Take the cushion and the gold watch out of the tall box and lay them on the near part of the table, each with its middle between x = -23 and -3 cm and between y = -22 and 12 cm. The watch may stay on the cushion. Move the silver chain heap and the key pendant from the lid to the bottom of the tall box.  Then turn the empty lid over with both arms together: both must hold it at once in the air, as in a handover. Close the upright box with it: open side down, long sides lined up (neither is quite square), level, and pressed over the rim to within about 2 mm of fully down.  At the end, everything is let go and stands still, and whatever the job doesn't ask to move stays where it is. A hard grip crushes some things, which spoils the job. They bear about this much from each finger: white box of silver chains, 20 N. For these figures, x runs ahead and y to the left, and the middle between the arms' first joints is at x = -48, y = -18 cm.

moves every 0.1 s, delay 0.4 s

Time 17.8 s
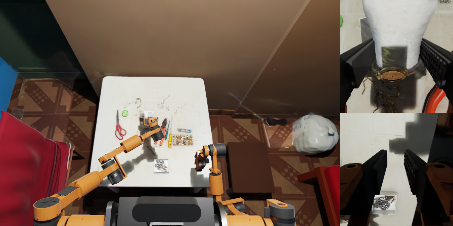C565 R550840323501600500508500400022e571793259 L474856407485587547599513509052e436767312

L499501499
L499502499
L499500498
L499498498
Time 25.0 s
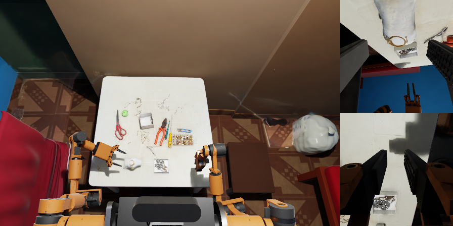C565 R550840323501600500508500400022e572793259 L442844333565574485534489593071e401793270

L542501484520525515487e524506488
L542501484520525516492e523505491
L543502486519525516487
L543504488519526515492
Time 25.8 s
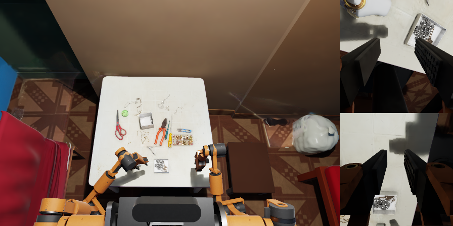C565 R550840323501600500508500400022e572793259 L475842322517598507593481532039e416796265

L519514499507509506500
L508509499503504502500
L502504500e507501487
Le508501488
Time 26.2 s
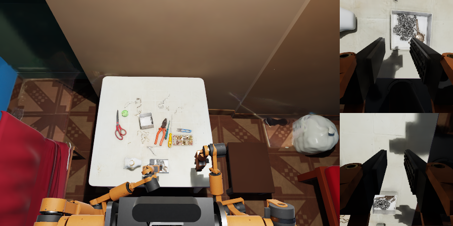C565 R550840323501600500508500400022e572793259 L491849322504596528600497498031e423796263

hold
hold
hold
hold
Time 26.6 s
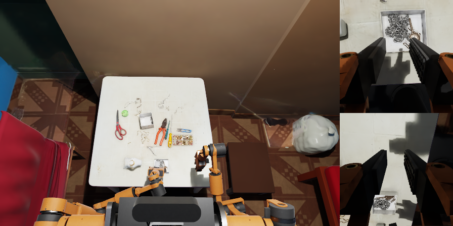C565 R550840323501600500508500400022e572793259 L493851321503595531600499494031e427796259

hold
L501506501496500501500
L502511502493500501500
L503520506486500501500e522493512
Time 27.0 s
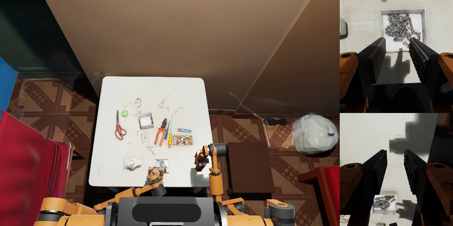C565 R550840323501600500508500400022e572793259 L493851321503595531600499495031e429796259

L503528507480501501500e526489525
L505528506483500500500
L504527506488500500500
L502522503494500500500
L501517502e493498513
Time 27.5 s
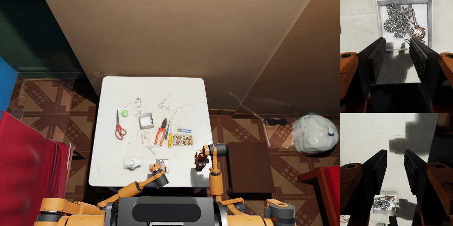C565 R550840323501600500508500400022e572793259 L494860322501599511600499494031e434794264

L500512500e491499511
L499507501
L500502501
hold
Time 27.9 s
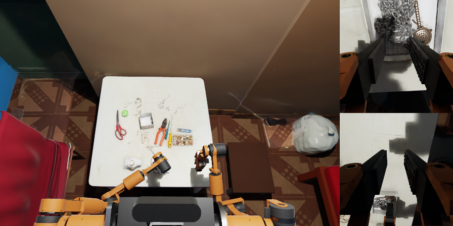C565 R550840323501600500508500400022e572793259 L495870324501600500600499494031e437791272

L500500500500500500493
L500500500500500500493
L500500500500500500485
L500500500500500500485
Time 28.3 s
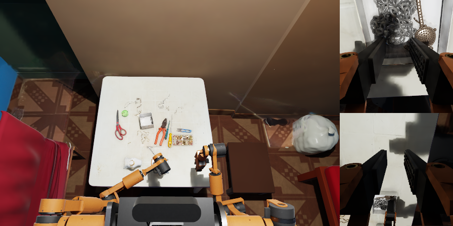C565 R550840323501600500508500400022e572793259 L494871324501600500600499493031e435791273

L500500500500500500487
L500500500500500500489
L500500500500500500493
L500500500500500500493
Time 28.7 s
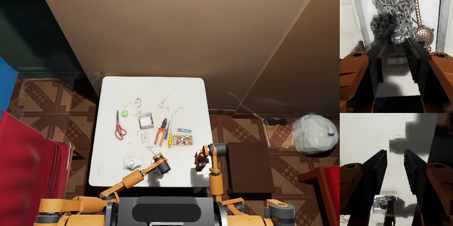C565 R550840323501600500508500400022e572793259 L495871324501600500600499493018e435791273

L500501500500500500493
hold
hold
hold
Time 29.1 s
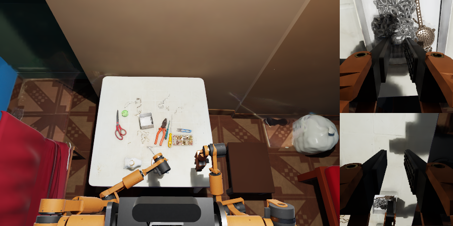C565 R550840323501600500508500400022e572793259 L495871324501600500600499493018e435791273

L500500500500500500514
L500500500500500500510
L500500500500500500507
hold
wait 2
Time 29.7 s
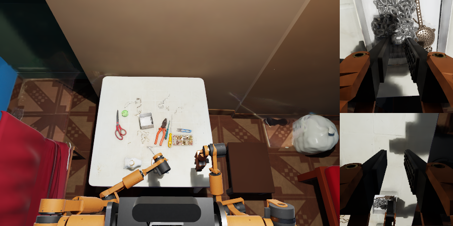C565 R550840323501600500508500400022e572793259 L495871324501600500600499493027e435791273

L500501500
L500503501
L500502501
hold
L500500500500500500493
L500500500500500500493
L500500500500500500485
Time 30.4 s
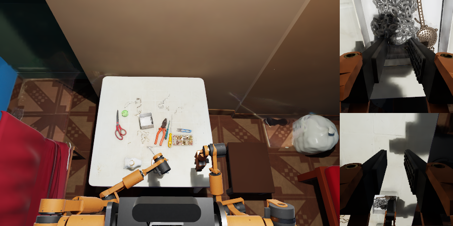C565 R550840323501600500508500400022e572793259 L495872324501600500600499493027e435791273

L501500500500500500487
L500500500500500500488
L500500500500500500493
L500500499500500500493
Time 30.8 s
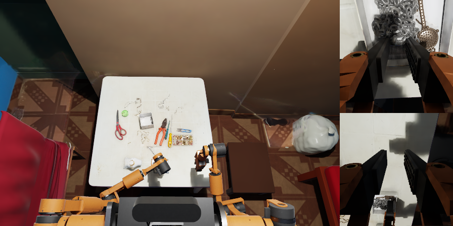C565 R550840323501600500508500400022e572793259 L494872324501600500600499494020e435791274

L500500500500500500493
hold
hold
hold
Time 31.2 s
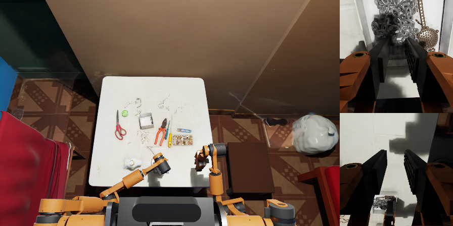C565 R550840323501600500508500400022e572793259 L494872324501600500600499494019e436791274

L500498500
L500496500
L500490500500501500490
L500485499500503500490
L499480500500509500490
L499475502500515500490e492496516
L499475511500523500490e491492526
L497476518500529500490
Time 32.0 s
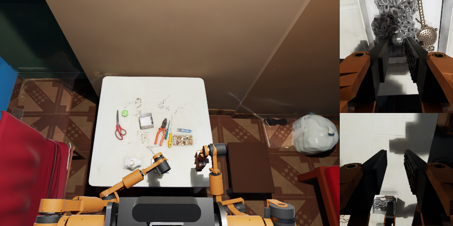C565 R550840323501600500508500400022e572793259 L494869324501600500600499492019e435790275

L496480528500532500490
L496484535500534500490
L495484539501535500490
L495484539501536500490e499479533
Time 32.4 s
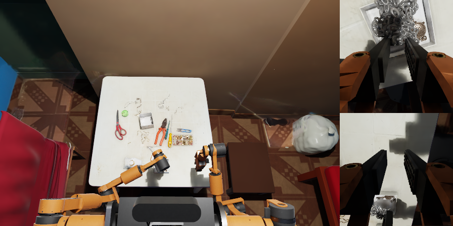C565 R550840323501600500508500400022e572793259 L494859327501600499591499459019e432787284

L495485539501536501490e502478529
L496485538500535500490
L495485539501535501490
L495486540502535502490
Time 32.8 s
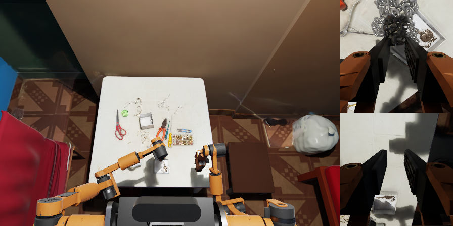C565 R550840323501600500508500400022e572793259 L492852342501600499555499417019e429779300

L496489539504534505490e513477519
L495491538506533508490e518482511
L497494535507533510490
L496495537509533511490
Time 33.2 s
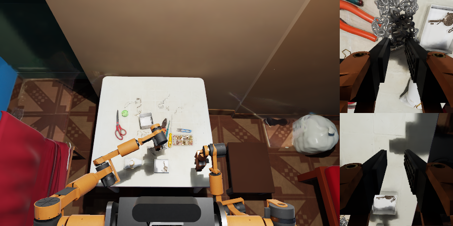C565 R550840323501600500508500400022e572793259 L490846358499600500503500400019e430768311

L496496537510533511490e510495501
L495496537511532511490e506502496
L496498535510532511490
L496498536510533512490
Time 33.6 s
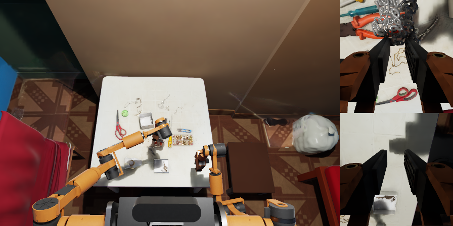C565 R550840323501600500508500400022e572793259 L489844373489598514452507412019e434761317

L496497534509530511490e491506498
L496497531508528510490e488510495
L497499520506519506490
L497499513504511504490
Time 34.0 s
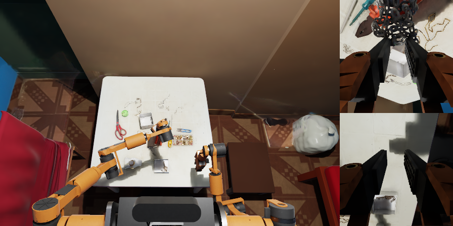C565 R550840323501600500508500400022e572793259 L487843389485592536415506448019e434760318

L498500506502505502490
L499500502e501507494
Le502506494
hold
